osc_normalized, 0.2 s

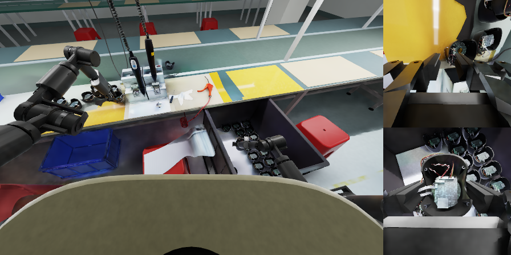R 578 -357 -196, 50 -6 -87, -11 -99 0, 69. L 767 499 83, 34 8 -94, 89 30 35, 28. Base. Camera 117 0 645, 59 0 -81, 0 -100 0

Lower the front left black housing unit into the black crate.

[-0.033, -0.010, -0.318, 0.002, -0.004, -0.170, -0.70, 0.000, 0.000, 0.000, 0.000, 0.000, 0.000, 0.22, 0.000, 0.000, 0.000]
